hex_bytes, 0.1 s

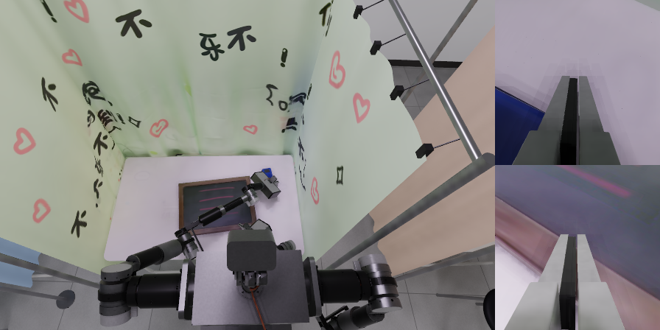R -14 1377 455, -57 58 58, 72 0 70, 0. L 187 1384 709, 59 66 46, 61 1 -79, 0. Camera 1408, 1 86 51, 100 -2 0

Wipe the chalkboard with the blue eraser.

800800800800800800FFF7E67FC7DE8277F67D9FFF
